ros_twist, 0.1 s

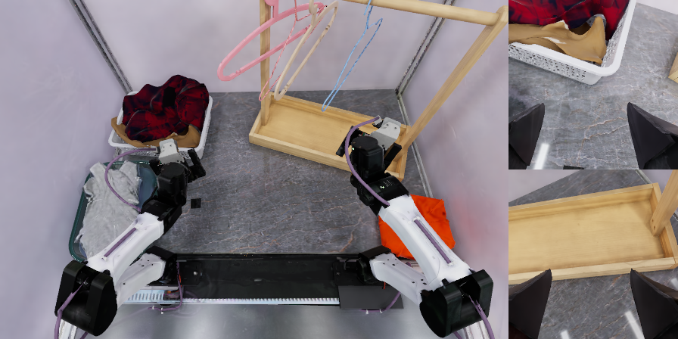R 318 -286 233, 88 -34 -34, -40 -91 -13, 84. L 317 261 157, 94 15 -30, 20 -97 15, 84. Camera -162 1 967, 49 4 -87, 1 -100 -4

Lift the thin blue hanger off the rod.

right_twist: {linear: {x: -0.012, y: 0.083, z: 0.244}, angular: {x: -0.24, y: -0.35, z: 0.04}}
right_gripper: {position: 0.084}
left_twist: {linear: {x: 0.000, y: 0.000, z: 0.000}, angular: {x: 0.00, y: 0.00, z: 0.00}}
left_gripper: {position: 0.084}
